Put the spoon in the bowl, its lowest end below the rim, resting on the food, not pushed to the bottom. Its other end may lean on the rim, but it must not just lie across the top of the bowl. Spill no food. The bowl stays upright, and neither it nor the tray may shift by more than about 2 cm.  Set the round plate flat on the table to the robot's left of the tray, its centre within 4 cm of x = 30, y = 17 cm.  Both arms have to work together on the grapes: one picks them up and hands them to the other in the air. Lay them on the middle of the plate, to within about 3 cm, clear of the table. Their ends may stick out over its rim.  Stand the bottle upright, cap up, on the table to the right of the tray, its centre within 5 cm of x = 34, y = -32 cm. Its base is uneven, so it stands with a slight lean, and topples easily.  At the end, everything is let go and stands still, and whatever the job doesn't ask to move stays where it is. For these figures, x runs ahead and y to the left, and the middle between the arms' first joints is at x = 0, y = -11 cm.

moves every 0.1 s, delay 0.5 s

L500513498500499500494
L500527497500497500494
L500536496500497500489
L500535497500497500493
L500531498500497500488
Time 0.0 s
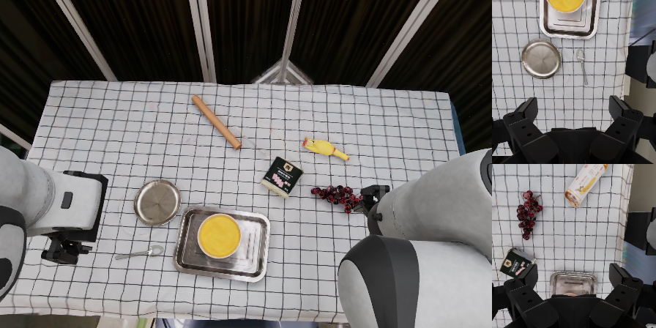C569 R555642268499600501497501400085e551558149 L430640273500600501496501400085e426558153

L500532497500497500494
L500533497500497500489
L500532497500497500494
L500532497500496500487
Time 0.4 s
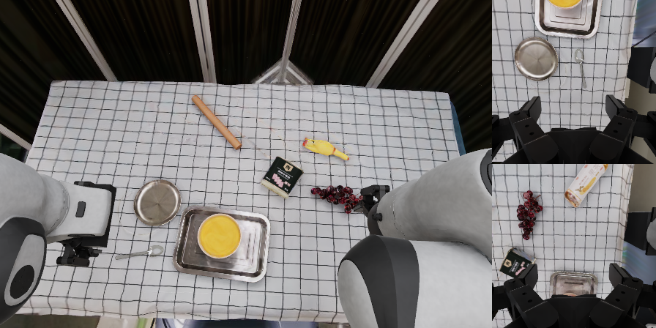C569 R555642268499600501497501400085e551558149 L430650271500600501499501400075e427557154

L500532497500496500492
L500533497500497500487
L500533497500497500494
L500532497500497500489
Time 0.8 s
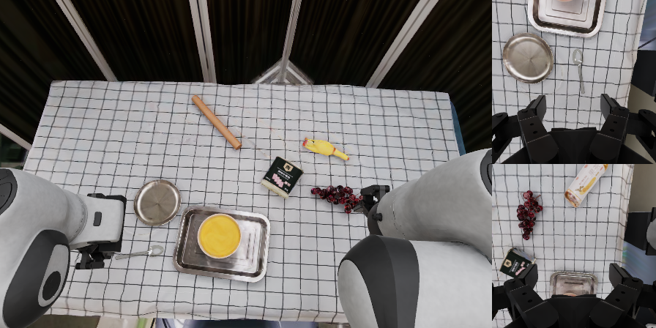C569 R555642268499600501497501400085e551558149 L430664269500600500504500400063e427555158

L500532497501497500494
L500532498501497500487
L500533497500497500492
L500520499500498500494
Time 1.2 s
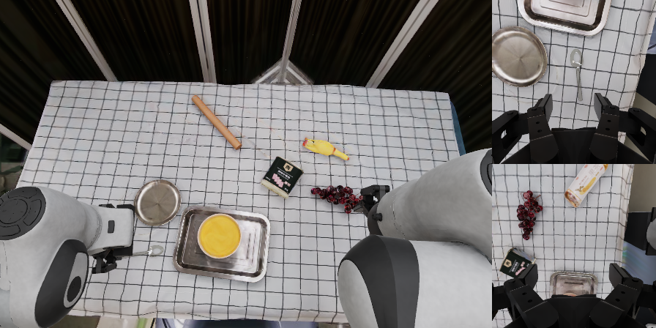C569 R555642268499600501497501400085e551558149 L429677267500600500509500400048e428553167

L500516500
L500515500500498500500
L500521498
L500514500
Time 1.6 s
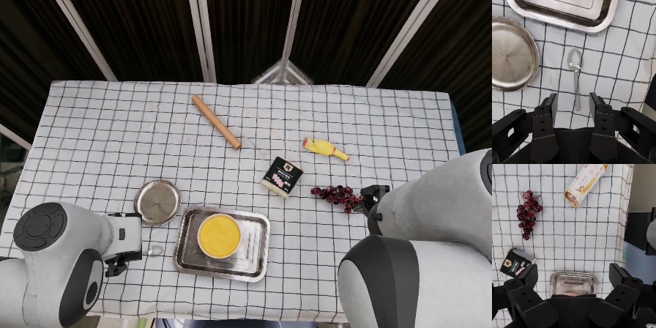C569 R555642268499600501497501400085e551558149 L429690266500600500513500401036e428550179

L500508501500499500495
L500507500500499500495
L500510500
L500510501
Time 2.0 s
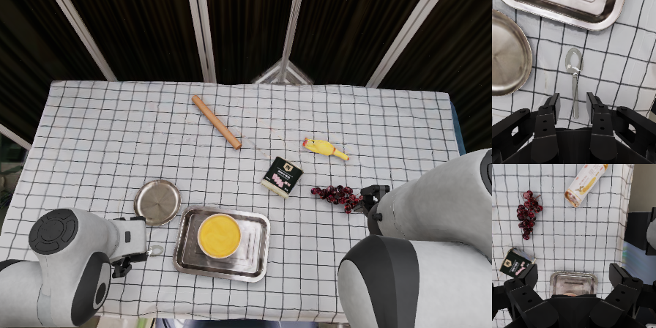C569 R555642268499600501497501400085e551558149 L429698265500600500515500401033e428549189

L500508501
L500507501500499500500
L500508500
L500506501
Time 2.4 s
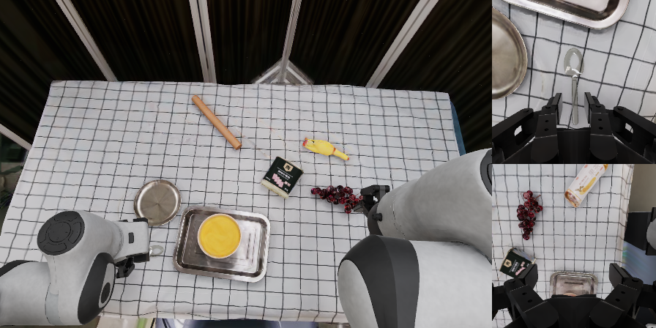C569 R555642268499600501497501400085e551558149 L429702265500600500516500401028e428550196

L500503501
hold
hold
hold
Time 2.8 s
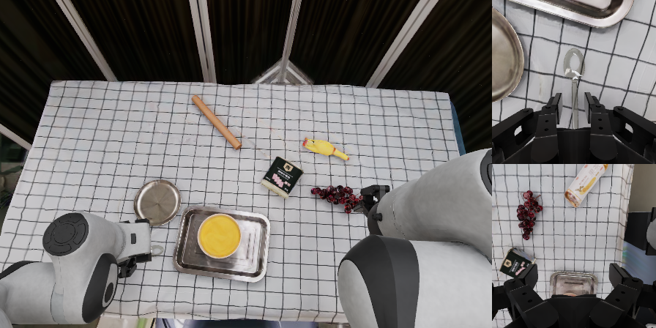C569 R555642268499600501497501400085e551558149 L429705265500600500517500401028e428550201

hold
L500505498500499500500
L499509498
L499511498500499500500
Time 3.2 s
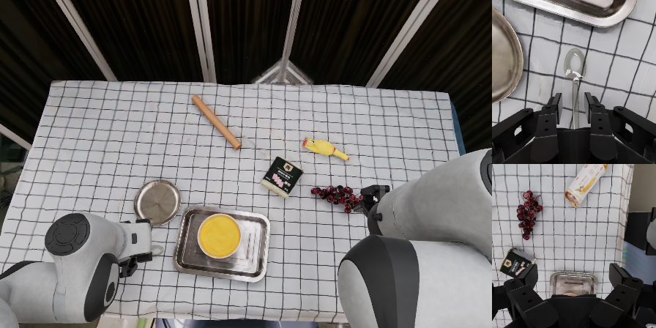C569 R555642268499600501497501400085e551558149 L429706265500600500517500401028e428550203

L499509499
L500505500501499500500
L500506500
L500508500
L500507500
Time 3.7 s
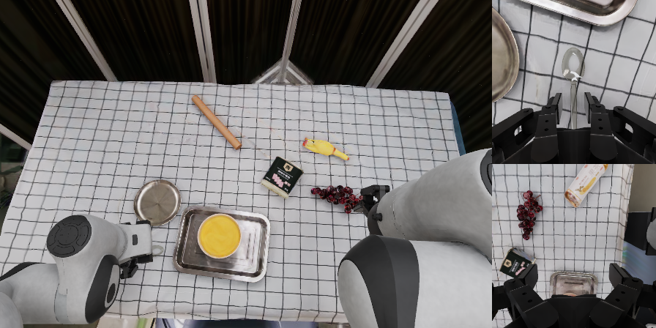C569 R555642268499600501497501400085e551558149 L429709264500600499518499402028e428551206

L500503501500500500472
L499500501500500500472
L499500500500500500475
L499500500500500500485
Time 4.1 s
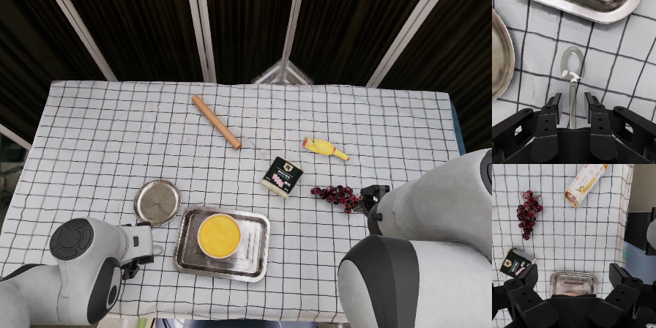C569 R555642268499600501497501400085e551558149 L429711264500600500519500402028e428552210

L500500500500500500493
L500500500500500500493
L500481500500500500493
L501461500
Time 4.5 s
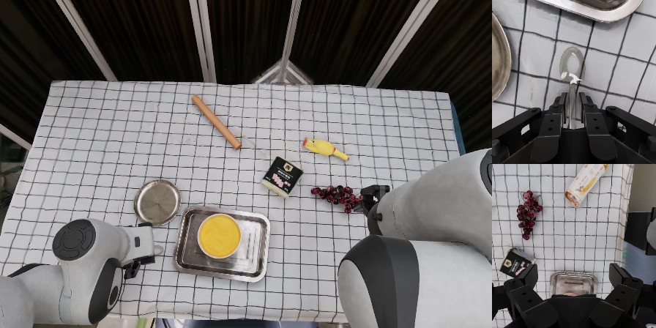C569 R555642268499600501497501400085e551558149 L429712264500600500519500402011e428552212

L511453502499500502493
L520463502499500503493
L530483505498500504493
L531491507498499505493
L532496507498499506493
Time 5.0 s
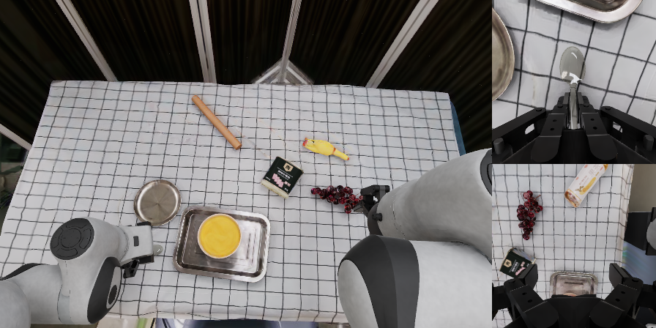C569 R555642268499600501497501400085e551558149 L429708264500600500519500402008e428552207

L533498508499500505493
L533499507499500505493
L531498507499500505493
L532498508499500506493
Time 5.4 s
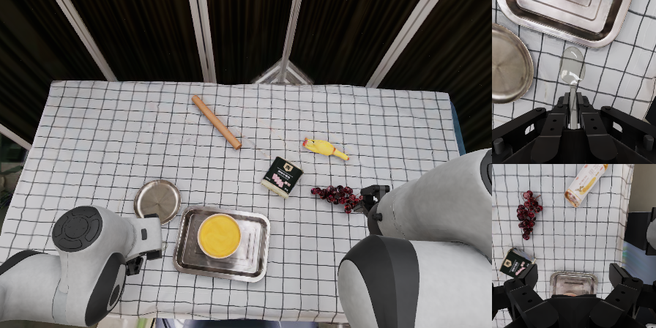C569 R555642268499600501497501400085e551558149 L437695266495600499519500402008e431549187

L533498508498499505493
L533499507498499505493
L531498507499500505493
L519499504500500504493
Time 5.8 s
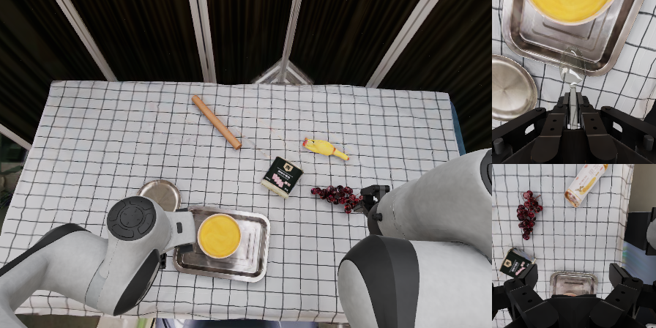C569 R555642268499600501497501400085e551558149 L450694268488599498519500402008e434550191

L516501503499500503493
L515503503499500502493
L519503504499500502493
L515502503499499502493
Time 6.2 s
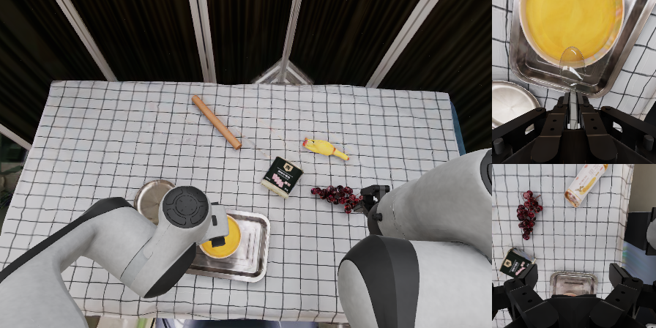C569 R555642268499600501497501400085e551558149 L464693271480598496519500402008e437550197

L507504502
L505507501
L504509499
L505508500501500501493
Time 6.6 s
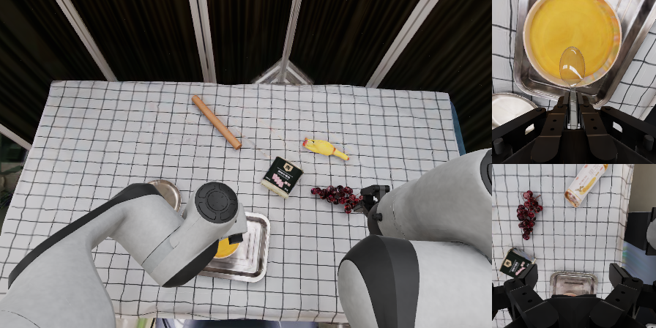C569 R555642268499600501497501400085e551558149 L471693272476597495519500402008e438551203

L504507501
L505508501
L504506501
L502503501
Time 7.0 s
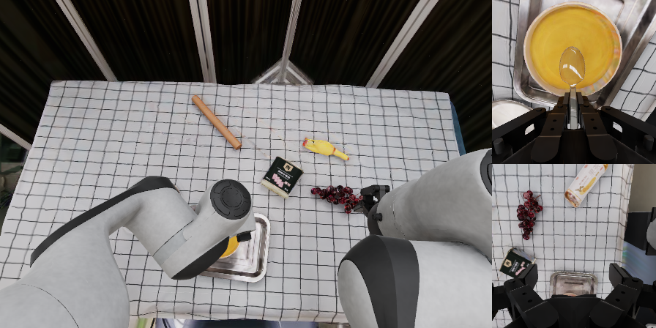C569 R555642268499600501497501400085e551558149 L473695273475597494520499402008e439552208

hold
hold
hold
hold
